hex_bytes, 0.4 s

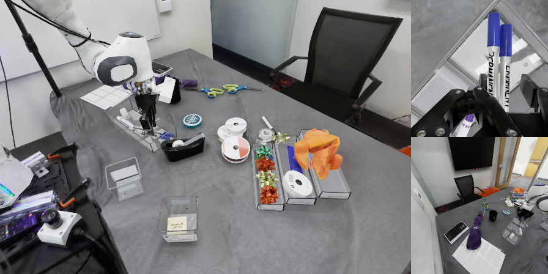R -243 558 705, -4 100 -2, -4 -2 -100, 47. Camera 620, -4 66 75, 100 7 0

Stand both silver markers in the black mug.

7FE80488F8008008007B9
